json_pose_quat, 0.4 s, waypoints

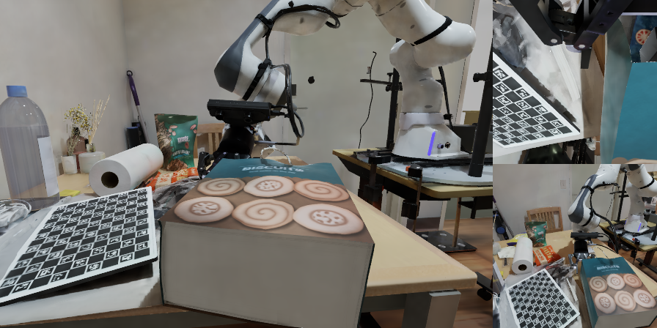R 675 313 69, 33 79 -51, -93 35 -6, 50. Camera 694 808 230, -14 -97 -21, -99 14 -1
{"arm": {"position": [0.675, 0.313, 0.069], "rotation": [0.421, -0.508, 0.706, 0.257], "gripper": 0.050}}

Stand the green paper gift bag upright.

{"arm": {"position": [0.678, 0.313, 0.064], "rotation": [0.424, -0.511, 0.708, 0.241]}}
